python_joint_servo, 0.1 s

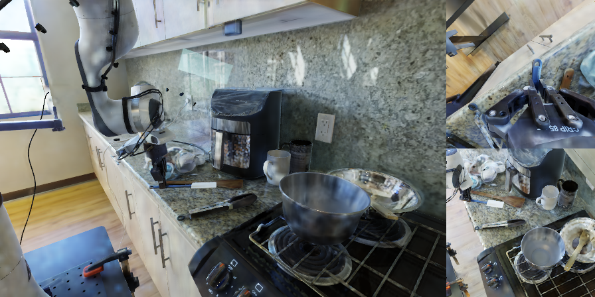R joints 8 18 25 -139 -30 154 93, 403 281 39, 6 -5 -100, 59 81 0, 15. Camera 134 -414 420, 59 74 -33, 78 -62 -1
arm.servo_j([0.137, 0.321, 0.430, -2.420, -0.527, 2.685, 1.628])
arm.gripper.move(0.015)

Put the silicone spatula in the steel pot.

arm.servo_j([0.079, 0.108, 0.537, -2.477, -0.298, 2.576, 1.455])
arm.gripper.move(0.000)
